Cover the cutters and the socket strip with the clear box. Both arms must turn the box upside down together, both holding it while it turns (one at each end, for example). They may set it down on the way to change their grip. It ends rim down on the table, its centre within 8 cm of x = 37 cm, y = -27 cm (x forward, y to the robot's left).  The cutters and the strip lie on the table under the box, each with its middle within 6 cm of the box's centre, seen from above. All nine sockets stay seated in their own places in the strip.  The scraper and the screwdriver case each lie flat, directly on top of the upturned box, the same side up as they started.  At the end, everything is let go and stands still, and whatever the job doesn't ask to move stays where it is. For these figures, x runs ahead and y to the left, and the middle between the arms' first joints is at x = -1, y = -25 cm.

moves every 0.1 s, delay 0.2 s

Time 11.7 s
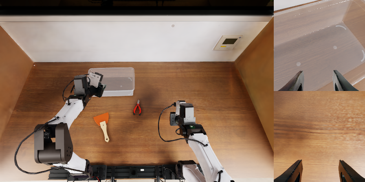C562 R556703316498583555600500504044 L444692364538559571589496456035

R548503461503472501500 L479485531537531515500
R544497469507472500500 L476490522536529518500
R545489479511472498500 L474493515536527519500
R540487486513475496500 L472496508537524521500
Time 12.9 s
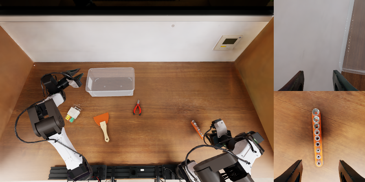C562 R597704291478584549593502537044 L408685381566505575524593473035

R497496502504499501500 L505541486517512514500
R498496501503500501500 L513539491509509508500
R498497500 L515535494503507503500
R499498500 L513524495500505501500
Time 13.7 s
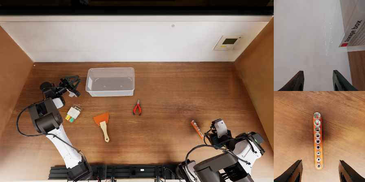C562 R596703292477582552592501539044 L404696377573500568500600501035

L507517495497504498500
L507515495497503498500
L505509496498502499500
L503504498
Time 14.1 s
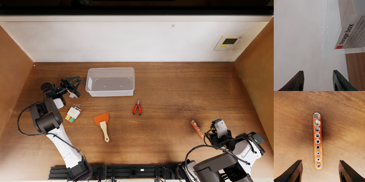C562 R596703292477582552592501539044 L405699376574500567501600500035

L501502499
hold
hold
hold
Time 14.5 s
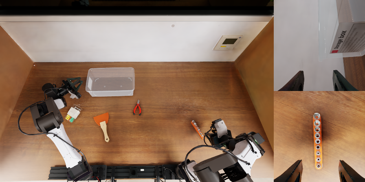C562 R596703292477582552592501539044 L406700375575500566501600499035

hold
hold
hold
hold
R497507503 L508501500500501500500
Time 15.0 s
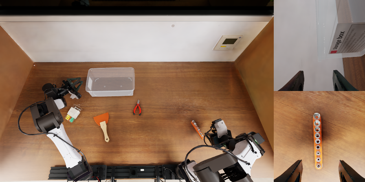C562 R596703292477582552592501539044 L406700375575500566501600498035

R495513506500499500500 L517502500500502500500
R489524511 L522501501
R483533514499498503500 L521499502502502501500
R480539515497498505500 L511495503
R480543514496499506500 L501493503
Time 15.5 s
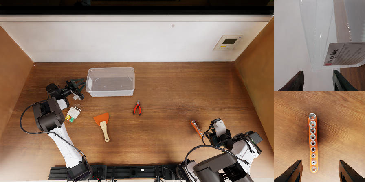C562 R597706294480582554592496539044 L412703374578501563502600496035

R482541510496500506500 L497494503
R483537506496501506500 L496493503502498501500
R486531503495501505500 L496493503502498501500
R487526502495500505500 L496493503502498501500
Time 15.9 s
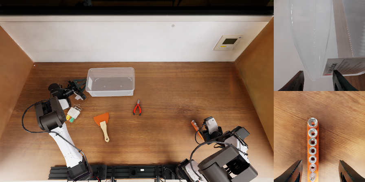C562 R594717300479581554591496541044 L414703374579500561502600497035

R489519500496500504500 L496493503
R490514498496500503500 L496494502
R491510497497500503500 L497494502
R492510497497499502500 L498494501
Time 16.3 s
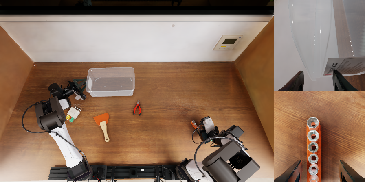C562 R593722301478581554592499540044 L414703374579500562502600497035

R492510497497499502500 L498494501
R492510497497499502500 L499495501
R493508498497499502500 L499495501
R496504499 L500495501
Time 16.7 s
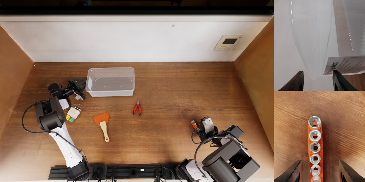C562 R592723301477582553592500540044 L414703375578500562502600497035

R499502500 L500495501
L499495501
L499495501
L499495501
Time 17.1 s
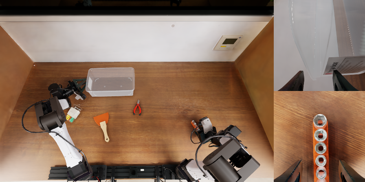C562 R591724301476582551591502540044 L414703375578500562502600497035

L500495501
L500495501
L500496501
L499497501
hold
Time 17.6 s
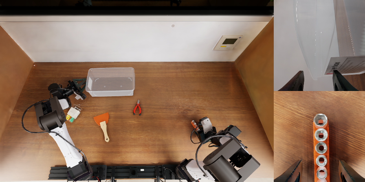C562 R590724300476583551591502541044 L414702375578500562502600498035

hold
hold
hold
R500499500501500500460 L504500500
R500499500501500500460 L508500500
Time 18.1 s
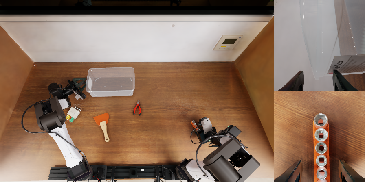C562 R590724300476583551591502541044 L414702375578500562501600498035

R500500500500500500481 L509500499
R500500500500500500485 L511502499
R500500500500500500485 L510505498
R500499500501500500485 L508508497497500498500
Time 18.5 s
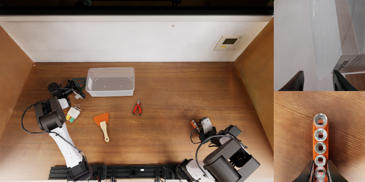C562 R590724301476583551591502541016 L414700376578500562500600500035

L507509496497500498465
L507510496496500498465
L507511496496500498489
L506510495496500498494
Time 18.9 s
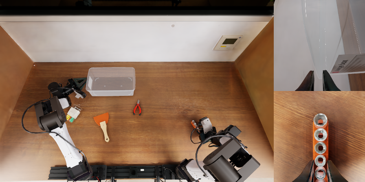C562 R590724301476583551591502541016 L415699376578499563500600501009

L506509496497501499494
L505506498498501499494
L503503499
L502503498
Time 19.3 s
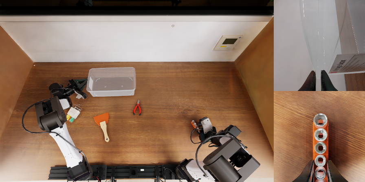C562 R590724301476583551591502541016 L416701375577500564501600499008

L501503498
L501503498
L501503499
L501503499
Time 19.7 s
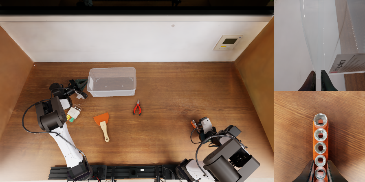C562 R590724301476582551591502541016 L416701375577500564501600499008

L501502499
L500503499
L500502499
L501502499
L500502499
L500502499
L500502499
R500490500 L507500501
R500481500 L512498503
R494467506500502498490 L524497506
R492456515502503496490 L533496510499500501494
R472464528502508496490 L541496515
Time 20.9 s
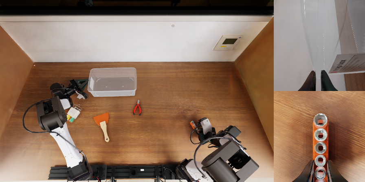C562 R588722299473582550591505541016 L418701375578500563501600499008

R456477536501514497490 L544495518500498502494
R439491535498520501490 L544496519501497503494
R433502528494526505490 L542496520501496504494
R437504529493531504490 L534498519501495505494
